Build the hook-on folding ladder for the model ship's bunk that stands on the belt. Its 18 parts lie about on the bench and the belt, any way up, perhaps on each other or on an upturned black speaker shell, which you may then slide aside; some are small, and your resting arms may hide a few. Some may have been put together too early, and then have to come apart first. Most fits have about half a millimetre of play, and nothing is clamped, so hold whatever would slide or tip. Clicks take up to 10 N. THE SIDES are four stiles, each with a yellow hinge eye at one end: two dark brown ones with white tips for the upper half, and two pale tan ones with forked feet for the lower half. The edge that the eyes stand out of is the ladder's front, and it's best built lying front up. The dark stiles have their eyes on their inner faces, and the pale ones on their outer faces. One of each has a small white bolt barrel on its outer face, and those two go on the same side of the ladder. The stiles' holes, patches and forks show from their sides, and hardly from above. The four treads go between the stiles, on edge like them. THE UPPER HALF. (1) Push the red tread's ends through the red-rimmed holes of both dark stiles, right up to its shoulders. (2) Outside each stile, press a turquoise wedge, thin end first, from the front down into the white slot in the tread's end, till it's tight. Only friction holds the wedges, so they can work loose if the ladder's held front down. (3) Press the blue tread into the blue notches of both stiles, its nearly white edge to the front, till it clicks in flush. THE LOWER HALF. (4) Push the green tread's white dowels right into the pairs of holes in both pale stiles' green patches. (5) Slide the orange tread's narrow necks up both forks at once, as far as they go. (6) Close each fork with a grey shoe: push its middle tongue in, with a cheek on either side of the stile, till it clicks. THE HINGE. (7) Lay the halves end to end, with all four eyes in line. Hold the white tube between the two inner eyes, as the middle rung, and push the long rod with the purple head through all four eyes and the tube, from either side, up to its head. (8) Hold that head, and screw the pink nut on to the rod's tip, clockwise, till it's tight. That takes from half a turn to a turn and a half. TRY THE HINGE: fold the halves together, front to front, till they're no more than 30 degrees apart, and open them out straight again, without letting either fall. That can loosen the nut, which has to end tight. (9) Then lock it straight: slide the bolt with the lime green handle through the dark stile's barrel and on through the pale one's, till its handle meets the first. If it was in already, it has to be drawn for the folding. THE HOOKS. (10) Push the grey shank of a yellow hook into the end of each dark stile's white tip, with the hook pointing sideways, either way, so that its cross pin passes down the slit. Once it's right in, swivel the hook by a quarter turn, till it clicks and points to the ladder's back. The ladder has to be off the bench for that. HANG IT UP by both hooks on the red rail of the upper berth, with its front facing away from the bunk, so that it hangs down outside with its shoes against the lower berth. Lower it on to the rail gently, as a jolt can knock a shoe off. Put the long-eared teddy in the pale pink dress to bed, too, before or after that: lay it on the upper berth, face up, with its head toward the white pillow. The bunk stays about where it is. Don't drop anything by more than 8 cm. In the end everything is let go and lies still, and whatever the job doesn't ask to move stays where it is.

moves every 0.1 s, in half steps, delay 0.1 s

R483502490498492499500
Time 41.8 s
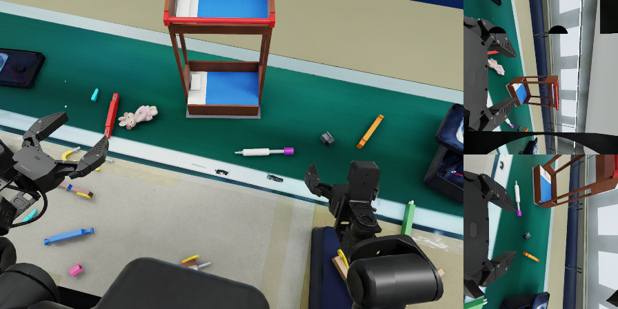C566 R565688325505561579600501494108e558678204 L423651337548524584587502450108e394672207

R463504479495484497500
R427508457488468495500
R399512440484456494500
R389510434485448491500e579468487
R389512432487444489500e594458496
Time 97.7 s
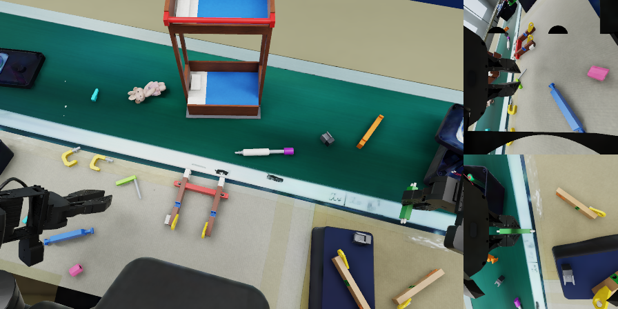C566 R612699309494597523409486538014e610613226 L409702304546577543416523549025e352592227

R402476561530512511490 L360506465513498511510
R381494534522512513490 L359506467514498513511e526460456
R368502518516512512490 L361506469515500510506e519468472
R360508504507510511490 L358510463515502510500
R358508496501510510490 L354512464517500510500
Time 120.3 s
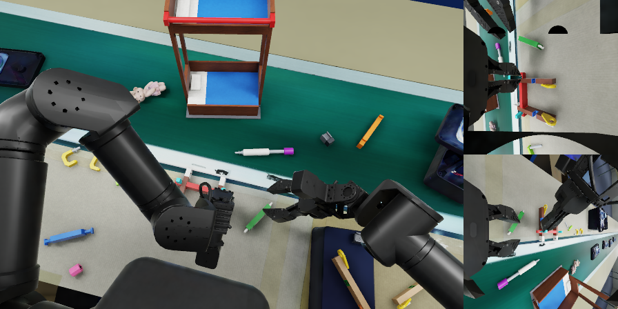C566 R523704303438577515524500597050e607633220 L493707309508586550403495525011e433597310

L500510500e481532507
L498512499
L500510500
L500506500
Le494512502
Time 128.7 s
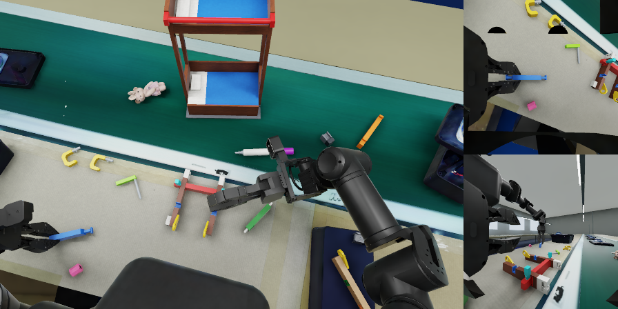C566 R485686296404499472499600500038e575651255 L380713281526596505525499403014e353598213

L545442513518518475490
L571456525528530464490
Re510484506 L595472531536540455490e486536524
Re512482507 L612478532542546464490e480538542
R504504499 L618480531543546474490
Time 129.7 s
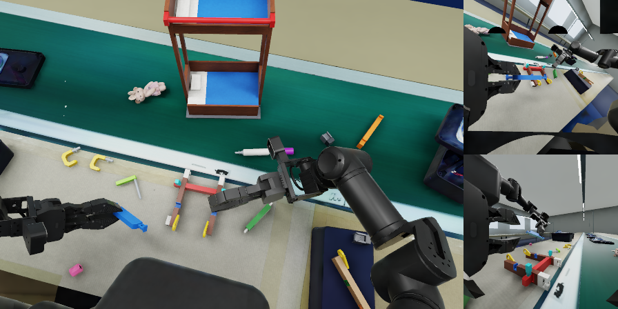C566 R485686296404499472499600500038e577648256 L435694296583550526478572434014e350613231

R504504499 L629470532565526466490
L631468533568520467490
L632468529570516467490
L606474517555510473490e533500632
L576488507537508484490
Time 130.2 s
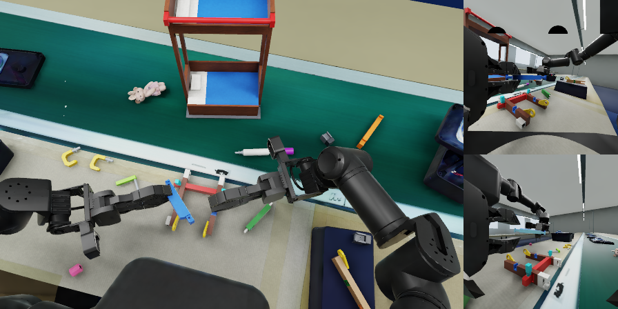C566 R485686296404500472500600500038e578646257 L466685306595506529497600492014e352620256

Re507488504 L539500498516504492490
Re507488504 L511502495
L499504496
hold
hold
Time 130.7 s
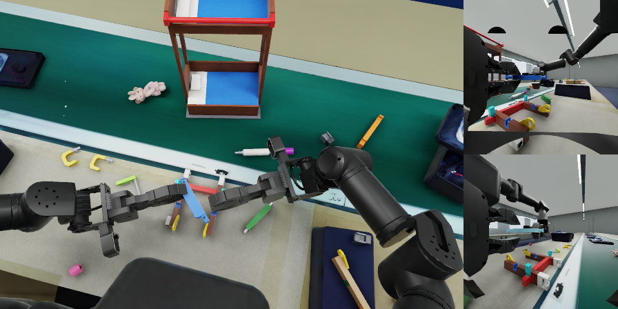C566 R485686296404500472500600500038e578645258 L471685306596500528500600500014e356620267

hold
hold
hold
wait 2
R491500498
R482498496
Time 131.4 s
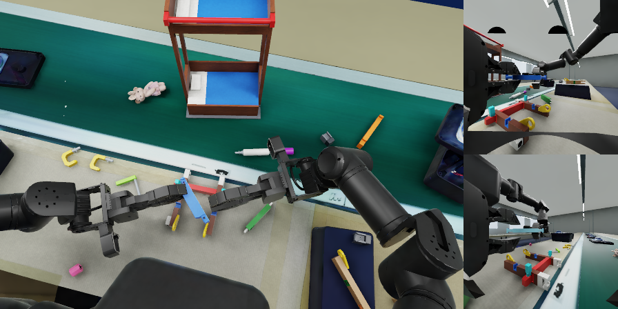C566 R485686296404500472500600500038e578645258 L471685306596500528500600500014e356620267

R467498492
R451498488500498500500
R458498488
R471496491
R487498497500498500462
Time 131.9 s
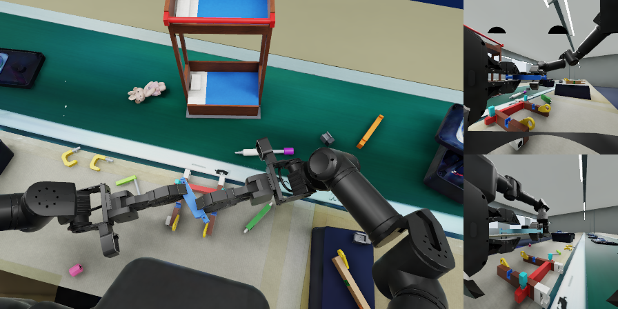C566 R477685294404500471500600500038e576646258 L471685306596500528500600500014e356620267

R493500498500498500462e498494507
R498504499501498498473
R499500498500500500487
R499500498500500500487
R499500498500500500487
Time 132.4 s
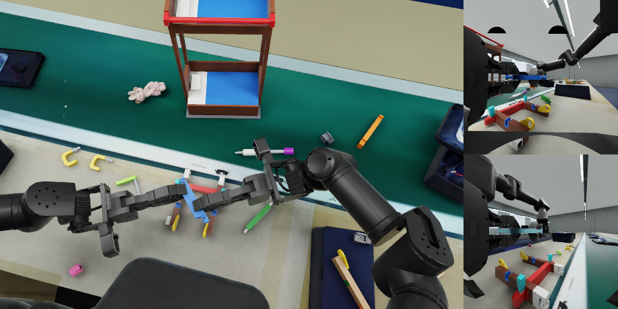C566 R476685294404500471500600500014e576646259 L471685306596500528500600499014e356620267

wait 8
L500500500500500500525
L500500500500500500525
L500498500500500500521
L500498500500500500509
hold
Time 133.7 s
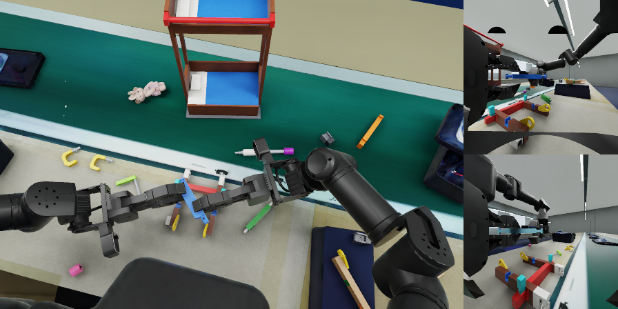C566 R476685294404500471500600501014e576646258 L471686306596500528500600499037e356620266

hold
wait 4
L484500494
L468500490
L446506492491500505500
L430510492483500507500
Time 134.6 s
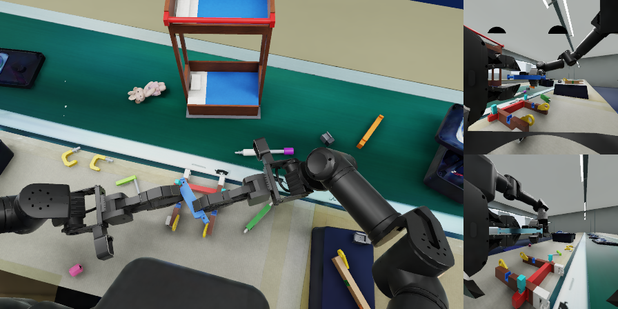C566 R476685294404500471500600501014e577646258 L465686303596502527499600496037e354619262

R500482500 L433518505461500517500
R500462500 L446526514441502526500
R501456504513500493490 L452520523437500529500
R502462506527498485490 L450526524436498532500
R503490510547496473490 L449526520436494532500
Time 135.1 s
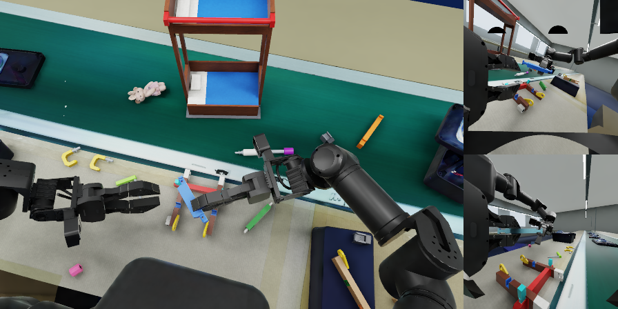C566 R476680294405509470507599509014e580643258 L451692306592535517478582447037e351618254

R503520510561494463490 L451530517436490532500
R504534507563488458490 L454530514436486533500
R502532506563482458490 L452532513436486538500e501486510
R500530508561478457490 L456526512437484537500e502484514
R500532508559476455490 L457528509440482541500
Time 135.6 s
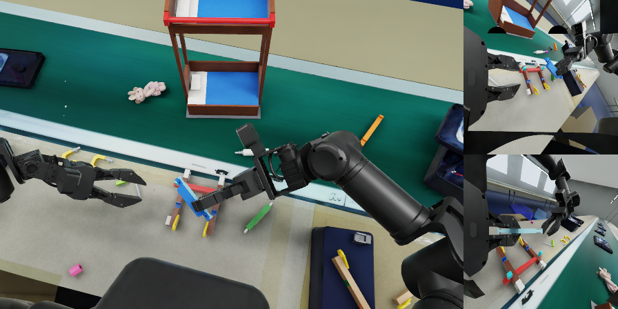C566 R477689296418553477534576556014e585636258 L439699309576565498469533411037e351616255

R499534504556470454490 L471520508457484532500
R499534502554466453490 L484510508473490522500
R500534506549464452490 L493506504486496510500
R497534505547462450490
R497536505538464455490
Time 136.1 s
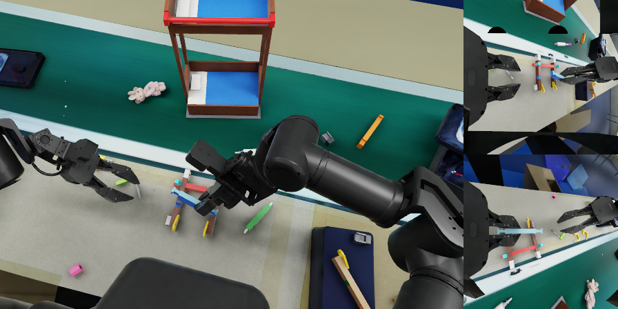C566 R479700299459591497533518593014e575628269 L433703311562577484475500403037e352616260

R497538503529468459490
R502536506517482477490
R498532501506494492490e487476512
R503520503e500478506
R507506504
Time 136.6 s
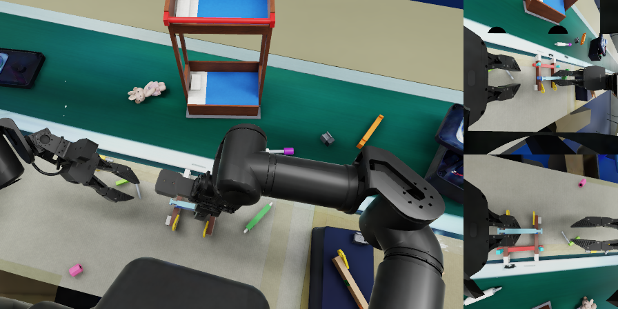C566 R479709299476597505521500598014e564624276 L433703311562577484475500403037e353616260

R499498504
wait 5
R500502500
R499506498
R498508499
R500508500e501484504
R500508500e501480504
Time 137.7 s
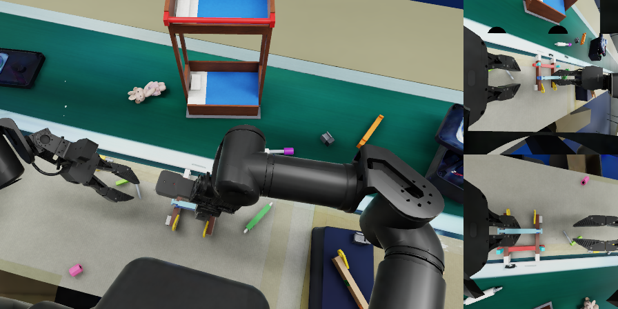C566 R478710300476597505521500598014e564623277 L433703311562577484475500403037e353616260

R504506501
R501508498
R499508496
R499510498
R499510498
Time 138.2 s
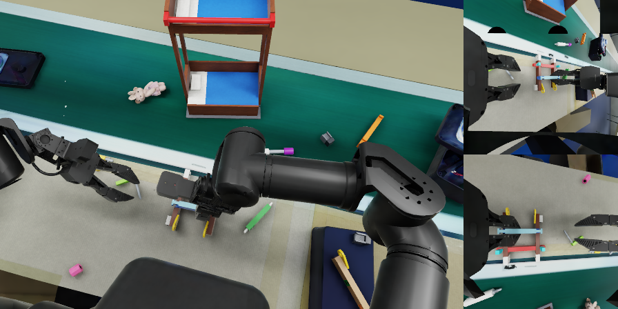C566 R479711300476597506521499598014e564621277 L433703311562577484475500403037e353616260

R499508498
R498504499
hold
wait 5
R500504500
R500510500
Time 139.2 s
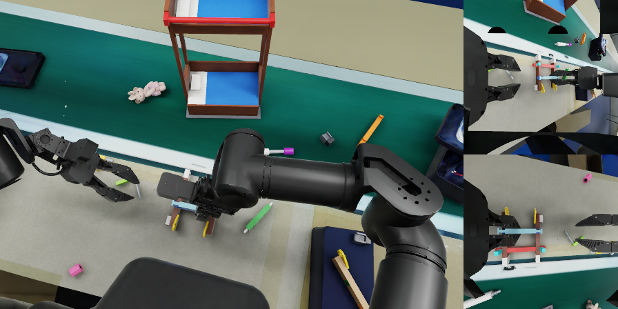C566 R478712300476597505521500598014e563622277 L433703311562577484475500403037e353616260

R500514500
R499518498
R499516498
R502514499
R505514497498500501490
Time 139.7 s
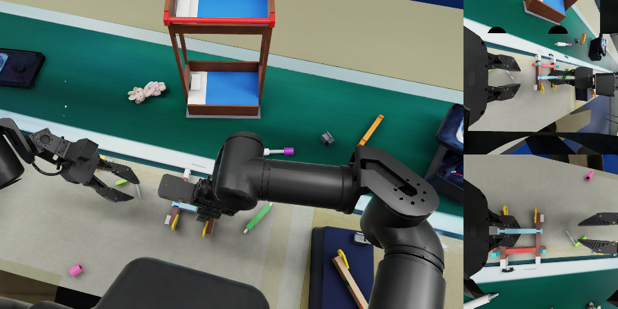C566 R478716300476597506521500598014e563623277 L433703311562577484475500403037e353616260

R508512492498500499490
R510510491
R511514489497500497490
R511514489
R511514489
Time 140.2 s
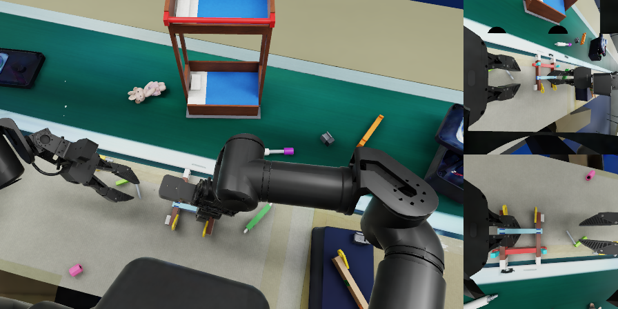C566 R478716300476597506521500598014e563624276 L433703311562577484475500403037e353616260

R507508494
R503502497498500499490
R503502497
R502500499
hold
hold
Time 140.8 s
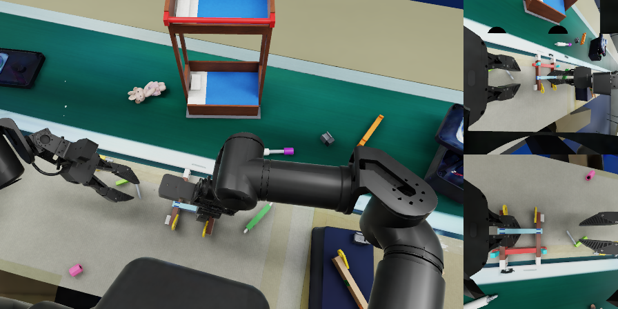C566 R478716300476597505521500598014e563624277 L433703311562577484475500403037e353616260

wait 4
R502500499500500500514
R502500499500500500513
R502500499500500500511
R500500500501500502505
hold
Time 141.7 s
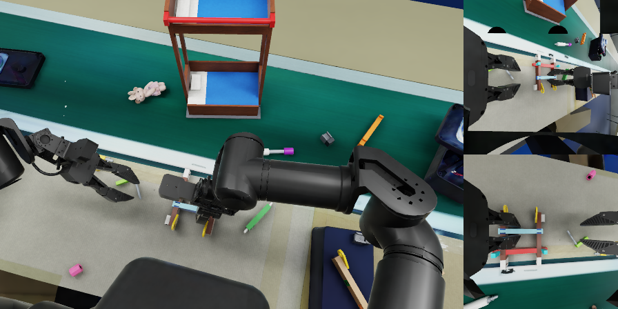C566 R479716299476597504521501598026e563623277 L433703311562577484475500403037e353616260

hold
hold
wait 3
R500488500
R500474500
R506444500 L529498492501488498500
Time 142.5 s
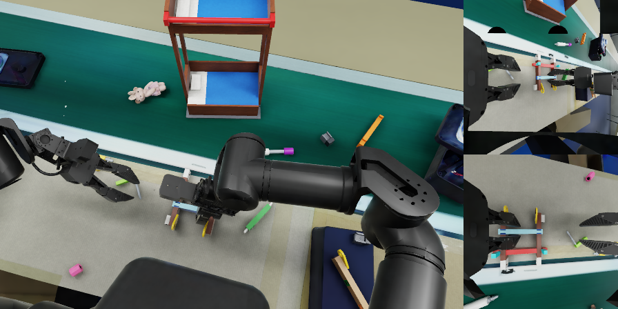C566 R478715299476597504521501598026e565621276 L433703311562577484475500403037e352616259

R511424501 L559498487503478497500
R534416497503496497500 L596494470501468496500
R559420488503490497500 L621492466501460496500
R590428480505486495500 L633492456501458496500
R610434479506486492500e589426452 L635492454499460496500
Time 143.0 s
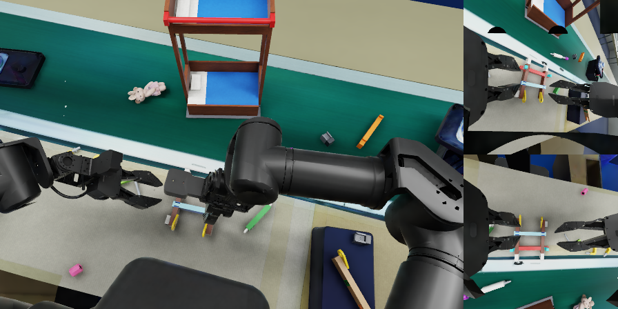C566 R490696295477597503514500599026e575611272 L457702308566575509511502401037e354616261

R618442475504484493500e595426436 L632492452497460497500
R620448476506484492500 L631494455499460496500
R625458471506484492500 L631496455499460496500
R624466469504484493500 L634496452498458494500e606592612
R628478466502484493500 L638496451498456494500e635626595
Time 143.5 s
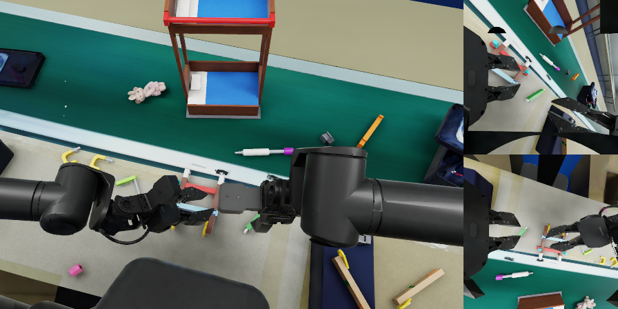C566 R517685289483598503500497600026e596598254 L486701301560573532546502411037e366624281

R629486464502484493500 L644492451497456490500e664644570
R630490461502484491500 L616506461498466492500
R628492462502484493500 L584522472499474496500
R628494462500486494500 L539520490500486500500
R627496462500488494500 L513506494
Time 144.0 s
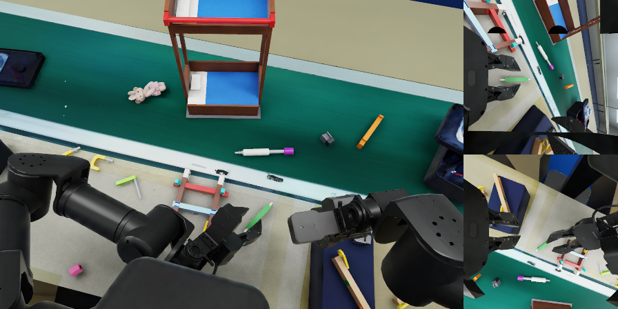C566 R554681278490600501479497598026e611602212 L514703292550571550571499429037e398650294

R628494466503486495500 L500500506
R628492466503486495500 L501498504
R631486469503488495505e477522413 L501498504
R629482470501488496505e482496439 L499498504e494506493
R631480463498486494512 Le494506493
